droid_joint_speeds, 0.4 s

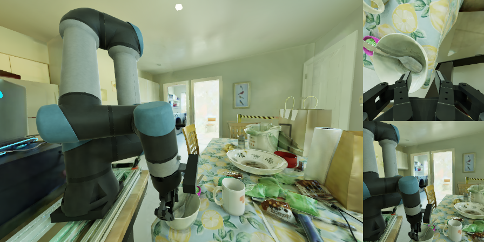R joints -238 -99 155 -133 -77 -43, 267 -65 113, 8 30 -95, -27 -91 -31, 40. Camera 283 -378 388, 5 99 -9, 100 -6 -3

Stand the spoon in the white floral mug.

[0.00, 0.00, 0.00, 0.00, 0.00, 0.00, 0.53]
